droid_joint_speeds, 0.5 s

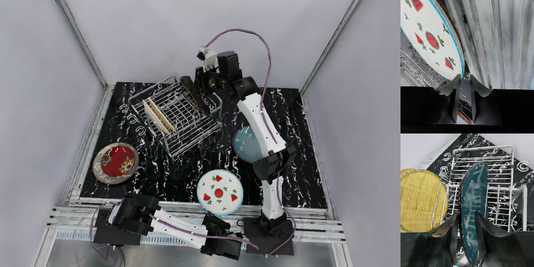R joints 28 119 136 -46 -25 2, 445 21 351, 50 74 -45, 73 -64 -24, 22. L joints -103 117 79 -47 -36 10, 28 -62 54, 56 -19 -81, -75 29 -59, 14. Camera -144 -25 994, 51 2 -86, 5 -100 1

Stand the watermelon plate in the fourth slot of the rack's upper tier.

[0.00, 0.00, 0.00, 0.00, 0.00, 0.00, 0.75, 0.00, 0.00, 0.01, 0.00, 0.00, 0.00, 0.84]
